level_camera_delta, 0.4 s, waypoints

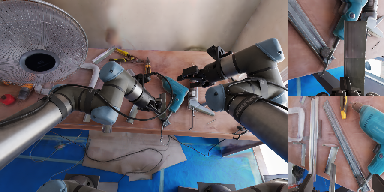R 167 531 376, -63 75 19, 77 64 2, 87. L 49 612 279, 56 83 -6, 83 -56 -5, 1. Camera 764, -2 86 51, 100 3 0

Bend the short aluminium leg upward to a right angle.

R448554478484492533500 L500500500500500500499
